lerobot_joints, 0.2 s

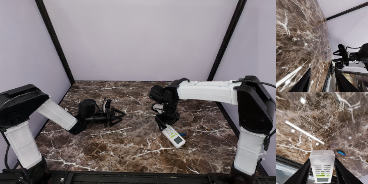R joints 52 107 81 -63 0 14, 230 -140 88, 0 1 -100, 56 -83 -1, 55. L joints -35 102 29 52 32 -64, 282 90 94, 34 -89 -30, -13 -36 93, 56. Camera -176 -18 657, 77 3 -64, 3 -100 -1
{"right_j1.pos": 52.3, "right_j2.pos": 107.2, "right_j3.pos": 81.2, "right_j4.pos": -63.5, "right_j5.pos": 0.2, "right_j6.pos": 14.1, "right_grip.pos": 58, "left_j1.pos": -35.4, "left_j2.pos": 102.3, "left_j3.pos": 29.4, "left_j4.pos": 52.4, "left_j5.pos": 32.3, "left_j6.pos": -63.5, "left_grip.pos": 59}

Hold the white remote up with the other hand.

{"right_j1.pos": 50.4, "right_j2.pos": 110.8, "right_j3.pos": 88.3, "right_j4.pos": -67.4, "right_j5.pos": 0.7, "right_j6.pos": 38.7, "right_grip.pos": 15, "left_j1.pos": -39.1, "left_j2.pos": 111.7, "left_j3.pos": 33.8, "left_j4.pos": 66.3, "left_j5.pos": 37.3, "left_j6.pos": -73.7, "left_grip.pos": 59}
